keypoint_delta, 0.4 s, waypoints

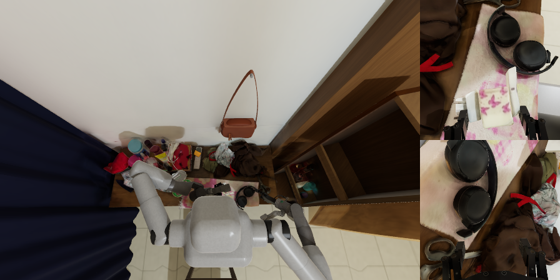R 300 1210 104, -55 71 45, -54 -71 46, 72. L 66 1196 125, 61 78 15, 23 1 -97, 65. Camera 1323, -2 93 37, 100 2 0

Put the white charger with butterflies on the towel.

R500500500502503499497496502 L500502491495500498507502480
